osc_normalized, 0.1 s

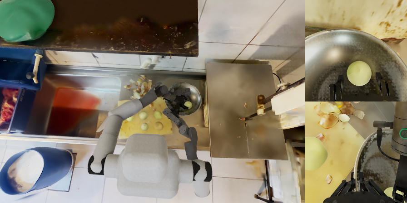R 373 -129 337, 69 31 -66, 68 -59 43, 7. L 436 -241 325, -7 -76 -64, -98 -7 19, 68. Camera 44 -17 1550, 30 2 -95, 6 -100 0

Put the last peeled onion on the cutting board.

[0.000, 0.000, 0.000, 0.000, 0.000, 0.000, 1.00, -0.008, -0.029, -0.039, 0.000, 0.000, 0.000, -0.92]
